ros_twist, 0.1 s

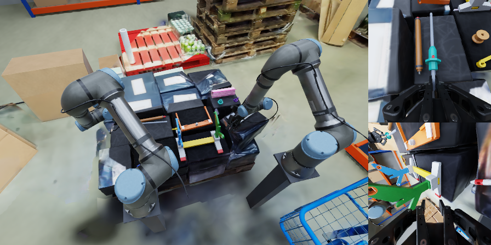R 390 -212 97, -45 74 -50, -12 -61 -78, 41. L 640 495 36, -3 -44 -90, -100 7 0, 9. Camera -264 245 1146, 59 -12 -79, -22 -98 -1

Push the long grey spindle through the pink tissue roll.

right_twist: {linear: {x: 0.000, y: 0.000, z: 0.000}, angular: {x: 0.00, y: 0.00, z: 0.00}}
right_gripper: {position: 0.041}
left_twist: {linear: {x: -0.003, y: -0.001, z: 0.055}, angular: {x: 0.00, y: 0.00, z: 0.00}}
left_gripper: {position: 0.000}
